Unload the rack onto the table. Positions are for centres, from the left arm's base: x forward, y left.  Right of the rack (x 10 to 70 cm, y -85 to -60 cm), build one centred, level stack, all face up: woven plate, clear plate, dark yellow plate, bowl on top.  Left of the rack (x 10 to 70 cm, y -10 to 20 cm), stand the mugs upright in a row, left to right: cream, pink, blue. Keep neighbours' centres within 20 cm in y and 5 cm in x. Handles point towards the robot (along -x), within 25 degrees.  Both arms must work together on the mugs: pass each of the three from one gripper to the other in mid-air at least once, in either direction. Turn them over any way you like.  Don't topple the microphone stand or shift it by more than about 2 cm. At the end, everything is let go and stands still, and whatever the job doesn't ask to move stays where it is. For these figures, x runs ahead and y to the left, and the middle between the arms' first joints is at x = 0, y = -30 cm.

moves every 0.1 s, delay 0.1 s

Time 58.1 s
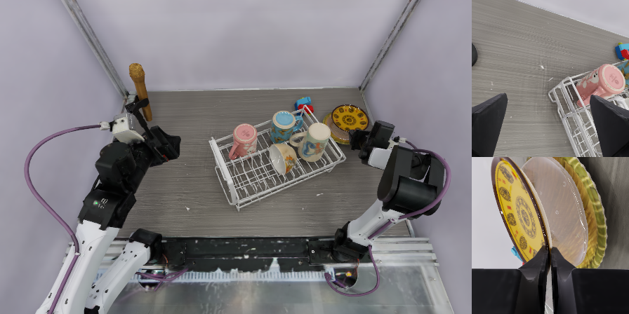C560 R613700390527556578495582443010 L446644346513525596592462498089

R496515494496499501500
R497511495496499501500
R498506497
R499505497
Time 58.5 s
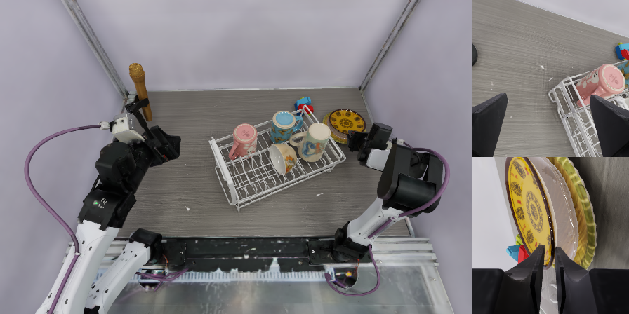C560 R612702389527557578495581442013 L446644346513525596592462498089

R498504497
R499504497
R499504497490500501500
R498504497482500502500
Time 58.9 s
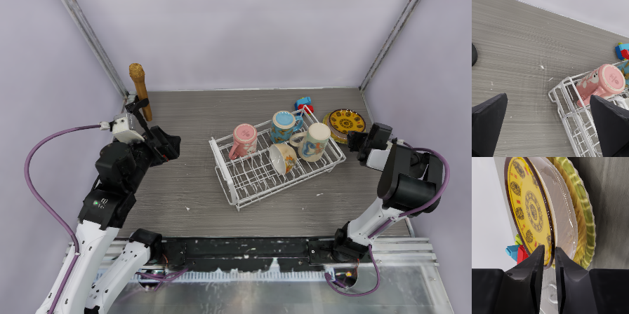C560 R612703389526558577496581441013 L446644346513525596592462498089

R499500499475500502507
R501493502473501501507
R501495497471501501506
R500502488468501501500
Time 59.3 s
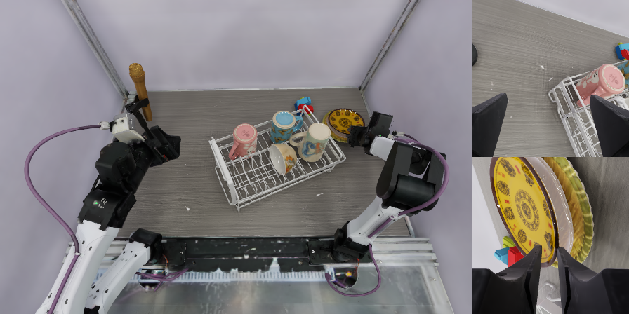C560 R612701391525571565495568427019 L446644346513525596592462498089

R499503481474502501500
R499499478481502501500
R497489475488500500500
R496477477491498498500
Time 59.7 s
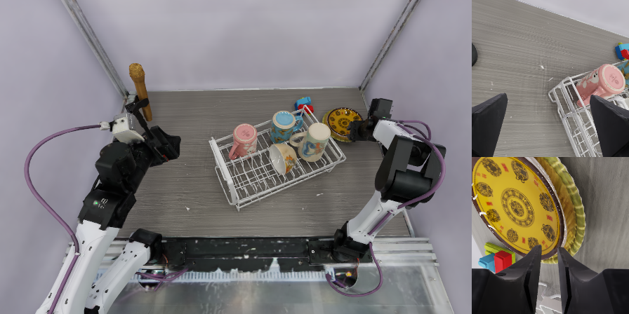C560 R611702389523584549494552415019 L446644346513525596592462498089

R492467487494490494505
R489459496496484490505
R485459502496478488508
R483465502494476487505
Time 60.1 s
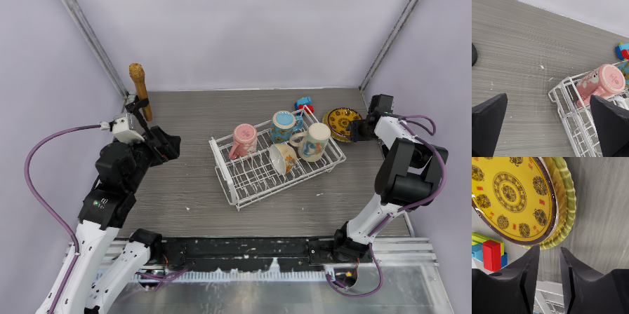C560 R608696387521586547505547412024 L446644346513525596592462498089

R483468500493475487508
R483470500493475487505
R481472500493475488509
R480474500493475488506
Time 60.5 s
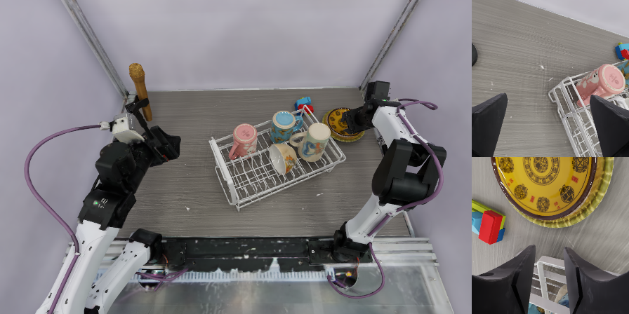C560 R602687390519584550532543416033 L446644346513525596592462498089

R478477499492474488500
R476479499492474489500
R484487496492481492500
R493494493494489495500
